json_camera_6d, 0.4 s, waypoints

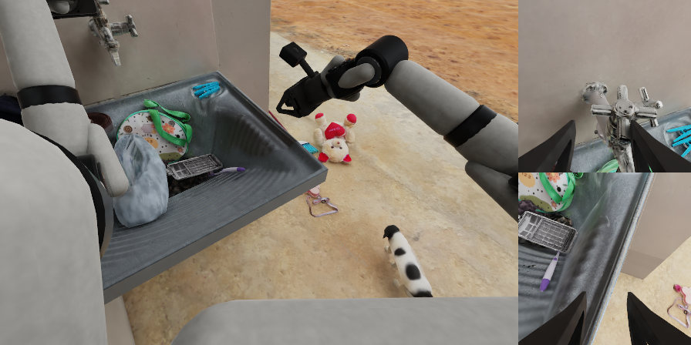R 62 -163 623, -59 11 80, 62 -57 54, 33. L -366 -349 523, -22 -42 88, 97 -18 16, 45. Base. Camera 420, -1 -69 -72
{"right": {"position": [0.062, -0.163, 0.623], "rotation": [-0.519, -0.811, -0.268, 0.619, -0.574, 0.537], "gripper": 0.033}, "left": {"position": [-0.366, -0.349, 0.523], "rotation": [-0.090, -0.891, -0.445, 0.972, -0.177, 0.157], "gripper": 0.045}, "base": [0.000, 0.000, 0.000]}

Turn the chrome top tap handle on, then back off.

{"right": {"position": [0.063, -0.163, 0.624], "rotation": [-0.533, -0.803, -0.266, 0.614, -0.584, 0.532], "gripper": 0.034}, "left": {"position": [-0.378, -0.345, 0.518], "rotation": [-0.094, -0.891, -0.443, 0.967, -0.187, 0.172], "gripper": 0.046}, "base": [0.000, 0.000, 0.000]}
